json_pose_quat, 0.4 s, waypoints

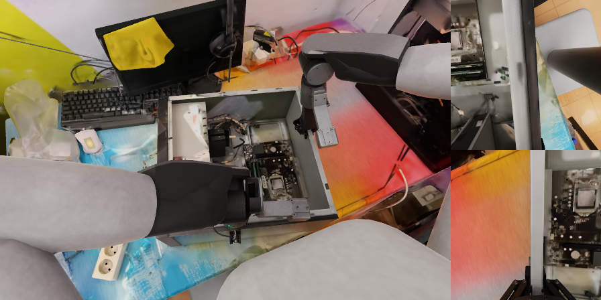R 384 -318 160, -19 -13 -97, 31 93 -19, 9. L 220 4 152, 0 1 -100, -95 32 1, 17. Camera 119 68 832, 42 -18 -89, -39 -92 0
{"right": {"position": [0.384, -0.318, 0.160], "rotation": [0.082, -0.164, -0.980, 0.083], "gripper": 0.009}, "left": {"position": [0.220, 0.004, 0.152], "rotation": [0.001, -0.583, 0.812, 0.006], "gripper": 0.017}}

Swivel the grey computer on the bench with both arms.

{"right": {"position": [0.358, -0.326, 0.161], "rotation": [0.085, -0.197, -0.973, 0.088], "gripper": 0.000}, "left": {"position": [0.229, 0.007, 0.157], "rotation": [0.006, -0.558, 0.830, -0.007], "gripper": 0.001}}
